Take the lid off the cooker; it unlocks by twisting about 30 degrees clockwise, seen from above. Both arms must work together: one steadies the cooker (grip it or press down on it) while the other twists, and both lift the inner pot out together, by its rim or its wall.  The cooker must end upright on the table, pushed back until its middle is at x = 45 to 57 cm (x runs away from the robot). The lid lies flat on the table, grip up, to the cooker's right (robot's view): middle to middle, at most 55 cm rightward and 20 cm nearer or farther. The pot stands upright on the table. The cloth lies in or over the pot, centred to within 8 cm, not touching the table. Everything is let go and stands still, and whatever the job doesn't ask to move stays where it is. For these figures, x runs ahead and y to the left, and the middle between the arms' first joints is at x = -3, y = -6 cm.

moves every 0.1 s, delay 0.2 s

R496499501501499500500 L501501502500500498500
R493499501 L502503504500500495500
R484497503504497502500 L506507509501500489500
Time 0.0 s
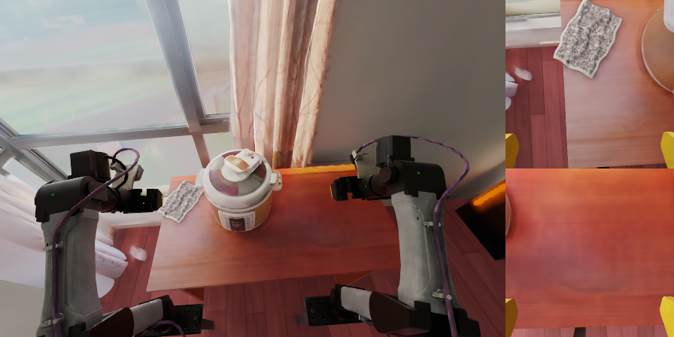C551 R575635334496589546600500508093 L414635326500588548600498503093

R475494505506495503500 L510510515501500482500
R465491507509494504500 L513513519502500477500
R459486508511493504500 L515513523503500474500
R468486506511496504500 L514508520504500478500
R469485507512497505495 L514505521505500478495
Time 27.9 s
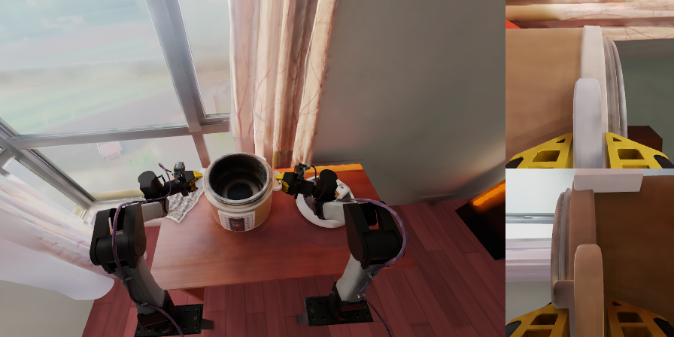C551 R521659366407500537500600501016 L450662369590499543499400500016

R501489503501500501490 L500488505501499500490
R501477507504500501490 L501477509504499500490
R504466523506500501490 L503466525506499500490
R506456538508500501490 L506455541509499501490
R508459548510500501490 L508457550510499501490
R509463548512500501490 L511460551513498502490
R509465546514500501490 L511462547515498502490
R500500500500500500490 L500500500500500500490
R500500500500500500490 L500500500
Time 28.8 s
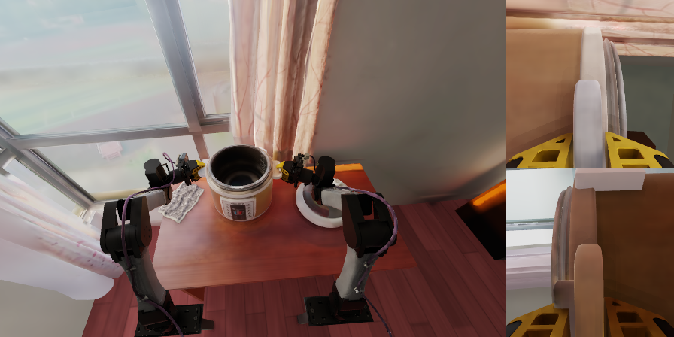C551 R522657380406501534500600496016 L451661382590500544497400506016

R501499493 L499500488
R501495498 L501496493
R501495499 L499497493
R501495499 L499496493
R502489507500500501490 L500490500503501500490
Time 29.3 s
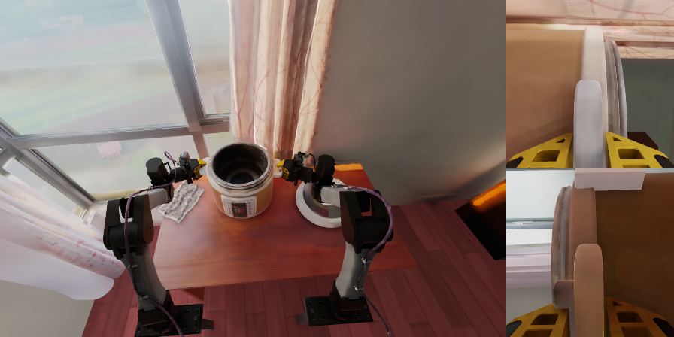C551 R523658381406501535501600499016 L451661384590500544498400504016

R503484515503501501490 L501483507507502501490
R505468528505502502490 L503466520510502501490
R507452540509501502490 L505450533513502502490
R508455541511502502490 L505453535514501502490
R508458534513502501490 L506457529515501503490
R506470515512502501490 L506469510515501503490
R505479505511502501490 L504478500514501503490
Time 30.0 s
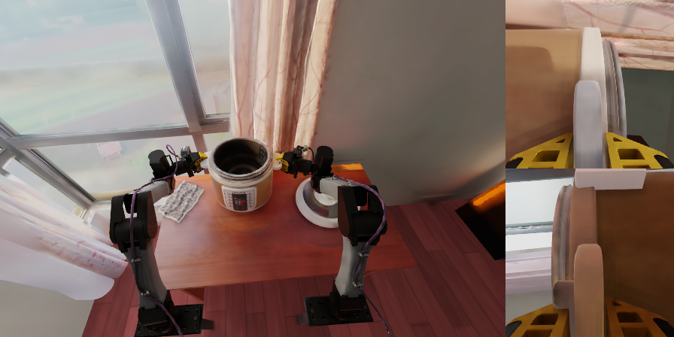C551 R523657391406502534500600493016 L452660394590501544497400509016

R504487500510502501490 L504485494513501503490
R504487500510502501490 L504485494513501503490
R504491497509502501490 L503489491512501502490
R503493495508502501490 L503493489511501502490
R503495493506502500490 L502495488509501502490
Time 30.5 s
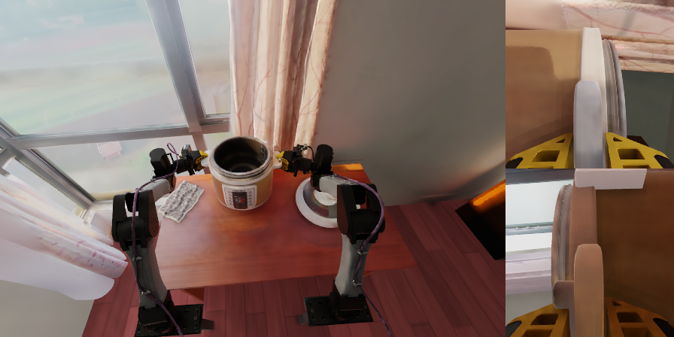C551 R523657391406502534500600494016 L452660394590501544497400508016

R503496494504503500490 L502496488507501502490
R503497495502503500490 L502497489506501502490
R503499495501503500490 L501499489504501502490
R504500495500504500490 L501500489503502502490
R503501495498504500490 L501502489
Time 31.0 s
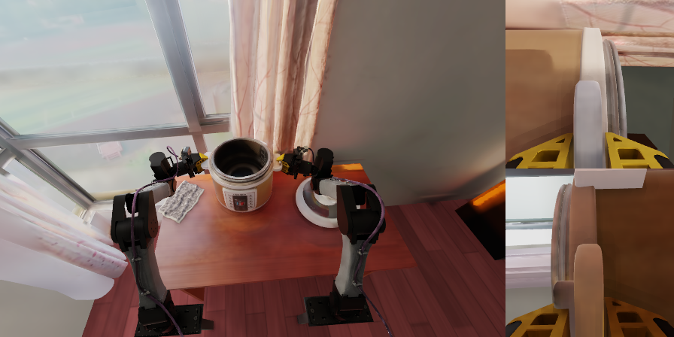C551 R523658389406500533500600499016 L452661391590499544498400504016

R503500496497504500490 L501501490
R503499498497503500490 L501500491
R503499499496503500490 L501500492
R503499499496503500490 L501500492
R503498499496503500490 L501500492
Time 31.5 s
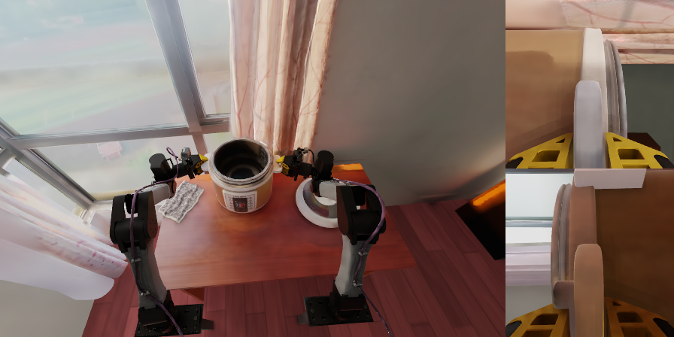C551 R523659387406500533500600501016 L452662390590499544498400502016

R503498499496503500490 L501500492
R503498500496503501490 L501500493
R503498501496503501490 L501500494
R503498501496503501490 L501500494
R502497501496502501490 L502500494499503500490
R501498502496502501490 L502500494499503500490
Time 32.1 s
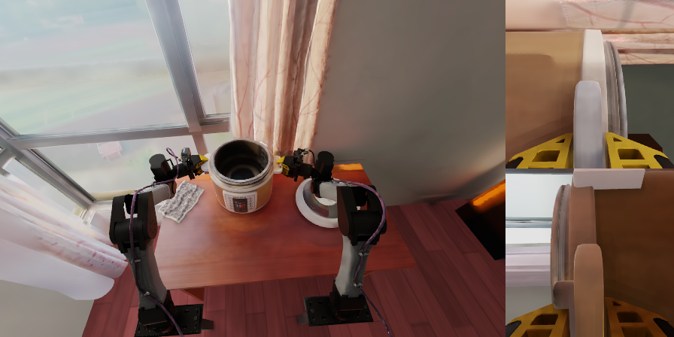C551 R524659387406500534500600501016 L452662390589500545499400501016

R501497502496501501490 L502500494499503499490
R501497502497501501490 L502499494499504499490
R501497502497501501490 L502500495499503499490
R500497501497501501490 L502500495499503499490
R500497501497501501490 L502500495499503500490
